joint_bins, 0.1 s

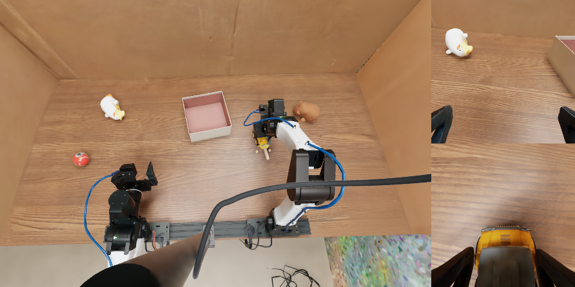R joints -1 104 65 -29 -5 -10, 410 -246 57, 38 7 -92, 17 -99 -1, 54. L joints -2 0 6 -22 -5 -5, 227 255 150, 96 5 -29, 7 -100 6, 93. Camera 5 -16 893, 38 -3 -92, -4 -100 1

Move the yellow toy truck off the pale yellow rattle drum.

128 128 128 128 128 128 71 128 128 128 128 128 128 255
